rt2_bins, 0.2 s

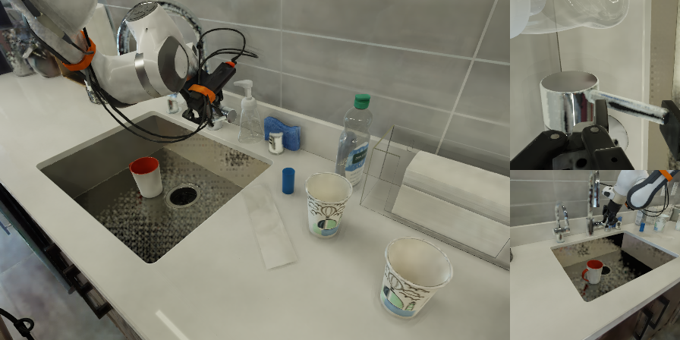R 726 147 83, 46 5 -89, -89 5 -46, 40. Camera 219 -460 498, 58 53 -62, 64 -76 -5

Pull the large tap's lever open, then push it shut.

0 134 128 133 127 130 127 139
